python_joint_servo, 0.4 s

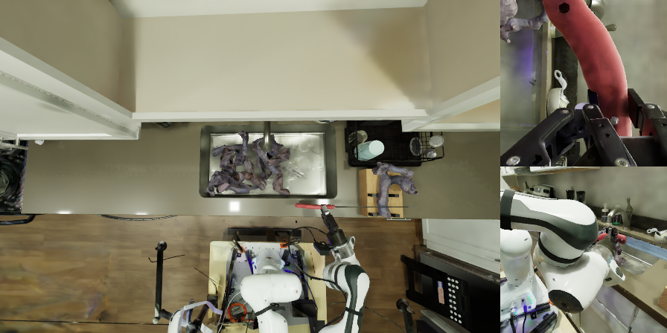R joints 6 -64 -81 -163 42 137 -34, 345 -217 149, 90 43 -1, 0 3 100, 32. Camera 420 54 1150, 9 6 -99, 5 -100 -6
arm.servo_j([0.107, -1.122, -1.415, -2.840, 0.727, 2.397, -0.586])
arm.gripper.move(0.032)

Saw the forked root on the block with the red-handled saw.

arm.servo_j([0.279, -1.070, -1.538, -2.613, 0.675, 2.307, -0.585])
arm.gripper.move(0.000)
